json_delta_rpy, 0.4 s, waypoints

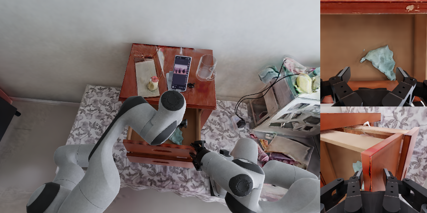R 34 -139 307, 52 26 -81, -85 5 -53, 36. L 127 -25 367, 17 -4 -99, -8 -100 3, 85. Camera -192 24 1133, 48 0 -88, 4 -100 2

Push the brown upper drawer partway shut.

{"right": {"position": {"x": 0.0, "y": 0.0, "z": 0.2}}, "left": {"position": {"x": 1.5, "y": 7.5, "z": 2.1}, "rotation": {"roll": 2.0, "pitch": 1.5, "yaw": 1.2}}}
